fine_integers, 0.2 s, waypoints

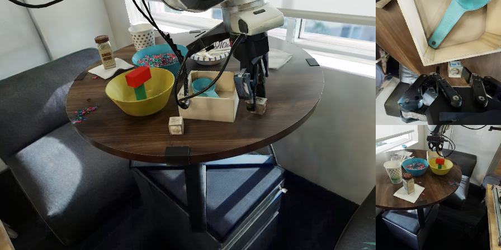R 670 -305 33, 1 -17 -99, 97 25 -3, 57. Camera 227 -580 371, 51 61 -61, 71 -70 -11
67000,-30478,3284,18495,23891,-1958,5686

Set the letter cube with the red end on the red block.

67990,-30414,2247,18518,23675,-1578,5721
